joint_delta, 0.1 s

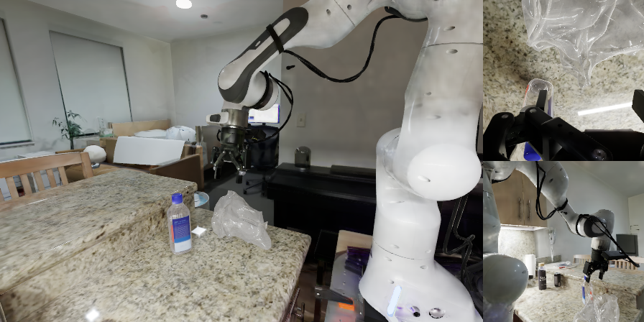R joints 8 -11 -18 -140 14 127 -95, 454 -34 83, 2 25 -97, -97 23 4, 88. Camera 115 544 315, 43 -87 -24, -90 -44 -1

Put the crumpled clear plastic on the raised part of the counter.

R503538472530532491392501
